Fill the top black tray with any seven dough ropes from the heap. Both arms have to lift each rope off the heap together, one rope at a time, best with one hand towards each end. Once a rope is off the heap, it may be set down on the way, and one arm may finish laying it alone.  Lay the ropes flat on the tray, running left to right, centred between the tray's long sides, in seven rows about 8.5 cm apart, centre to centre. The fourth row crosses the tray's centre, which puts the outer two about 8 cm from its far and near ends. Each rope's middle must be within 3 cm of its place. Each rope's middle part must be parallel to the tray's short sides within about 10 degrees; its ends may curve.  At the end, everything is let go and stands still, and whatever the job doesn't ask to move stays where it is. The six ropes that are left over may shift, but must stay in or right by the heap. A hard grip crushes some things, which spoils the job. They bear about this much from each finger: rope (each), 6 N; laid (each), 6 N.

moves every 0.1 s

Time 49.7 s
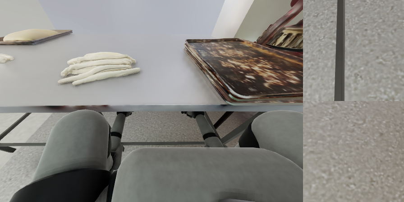C546 R584663380511567574598481502089e576609263 L448659381486564576598521500089e458608263

R498504494498499498500 L503504494497501502500 B500500502
R496509486495497497500 L504507488495502504500
R492516473489494492500 L510515475491506508500
R489524461485492489500 L511523463487508511500
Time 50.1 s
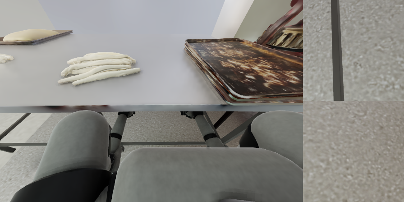C546 R582665376511570571597477508089e578609262 L451662377487568572597525494089e457609261

R486532450481490486500 L514533450481509514500
R487535444479489484500e506503483 L515536445479510516500e493502483
R486534443479489483500e504502486 L517534445479511516500e496501487
R483534442479489485500 L519535444479511515500
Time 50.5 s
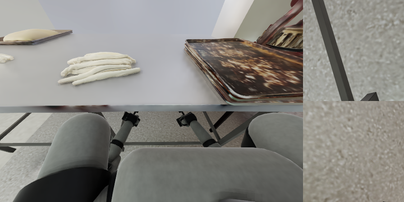C546 R574679354519585549586461534089e581609256 L460678353479585549586540468089e453609255

R486531442479488485500 L516532444479513514500
R495526444480487484500 L510529445480513515500
R506518443481484486500 L494520444482516514500
R515509445483482488500 L487510447484518512500
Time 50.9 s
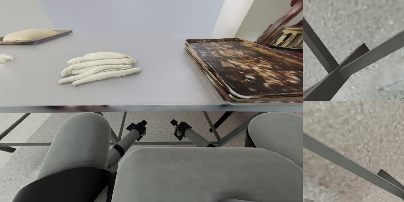C546 R570689330527591530568460562089e588605255 L466690328472592528568540439089e447605253

R530499443484479489500 L470499446485521511500
R535493442485477491500 L463491446486524509500
R542489441485476491500 L458487445486525508500
R543489442485476492500 L456488444486525508500
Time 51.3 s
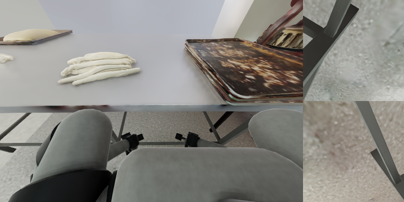C546 R581687305529594519538471588089e606589253 L454688304470594518539529412089e429590252

R540488444485476493500 L458487446486525508500
R541487446486476493500 L459486447486525507500
R539486446486476493500 L461485449487524506500
R538486446486476493500 L461484450487523506500
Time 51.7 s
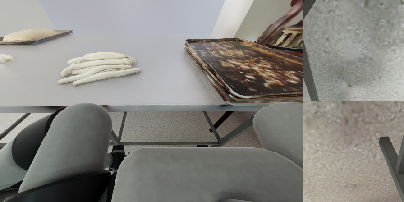C546 R594683281532594510501489599089e617569253 L441684280468594509502510401089e418569252

R531477453486481497500 L467476455487519504500
R527468460487486499500 L473468461487514501500
R522452473489494503500 L480453473489507496500
R517444477488500506500 L483442479489501494500
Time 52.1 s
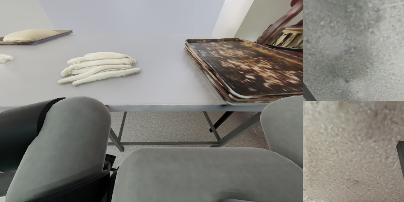C546 R601670265528596496484508598089e621547249 L433670263472596496485491402089e414547248

R514435483488504507500 L485433483489497493500
R513432481488506508500 L487431484488495492500
R511430481488507509500 L488429483488493491500
R512430480487507508500 L489429483489493491500
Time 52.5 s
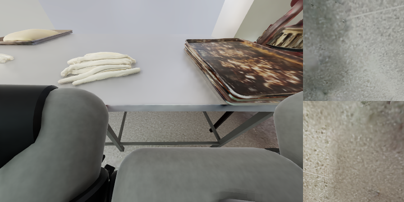C546 R603646258514597480487522597089e618518237 L431647256485597479487477404089e417518238

R511430483489507508500 L489429485491492492500
R511430487492508508500e455454439 L490429487492492492500e546452440
R509430490499510509500e449466433 L492430491499491490500e551465434
R509430498506511510500 L492430499507489490500
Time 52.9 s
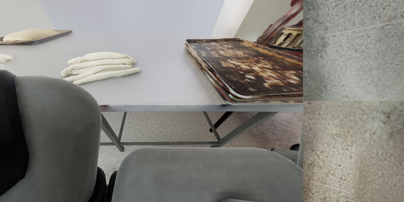C546 R604619252496595468490532594089e601498215 L430619250503594466491466406089e434498216

R511438502511512508500 L490437503512488492500
R510446503513512507500 L493446504514488492500
R505462502510509505500 L496462504512491494500
R506474502508506502500 L496474503509494497500
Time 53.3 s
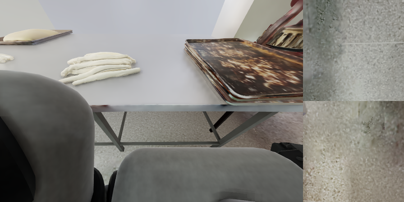C546 R606596253481597485502515599089e583493199 L427596252518597485503484401089e451492200

R502489500504503502500e492506486 L499487501504497498500e509505486
R503496500e498506491 L500495501e503506491
L500499502
hold
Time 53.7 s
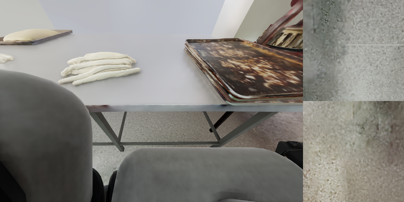C546 R607594253480597489503512599089e582495196 L427594252519597487504486401089e453494197

hold
hold
hold
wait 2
R500493499e499493500 L500493500e501493499
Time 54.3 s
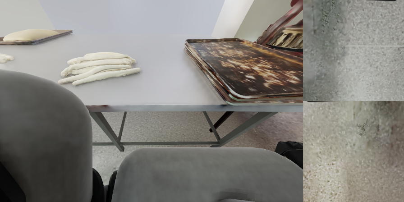C546 R607594253479597489503512599089e582494196 L427594253520597487504486401089e453493197

R500486499e499486500 L500486500e501486499
R502481499e501480500 L500481499e500481498
R500479499e503476500 L501479499e498477498
R500478500e502476500 L500477500e499476499
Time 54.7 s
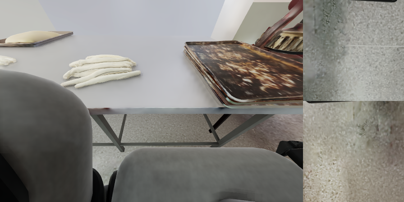C546 R607593254480597489504512599089e581494196 L427593253520597488505487401089e454493197

R501479499e503477499 L500478500e498477499
R500478499e503475499 L502478499e497475499
R501477500e502475500 L500477501e498475499
R501478500e503476499 L501479500e497477498
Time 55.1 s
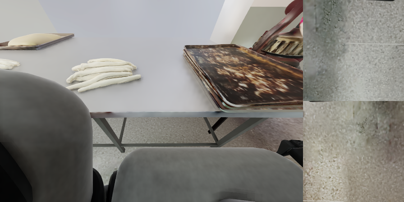C546 R607592254479597489504512599089e581494196 L427593252520597488505486401089e454493197

R499478499e504475499 L502478500e496475498
R500477499e503475499 L500476502e497475499
R501477500e501476500 L500476501e499476499
R502479499e502477499 L500479500e498477499
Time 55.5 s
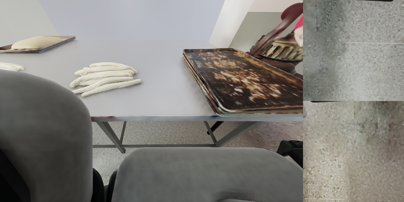C546 R607593253479597489504512599089e581494196 L427593253520597488505487401089e454493197

R500479499e503475500 L501479499e497476498
R500477500e502475500 L500477501e498476499
R501478500e503476499 L500478501e498477498
R499478500e504475499 L501478499e497475498
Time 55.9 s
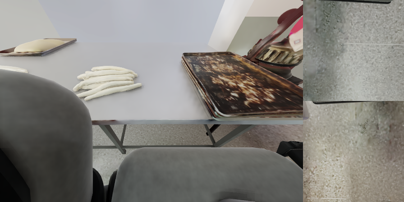C546 R607593253479597488504513599089e581494196 L427593252520597488505486401089e454493197

R501477500e503475500 L500477501e498475499
R502477501e501476500 L499477501e499476499
R501479500e502477499 L500478500e499477499
R499479499e503476499 L501478499e498476498
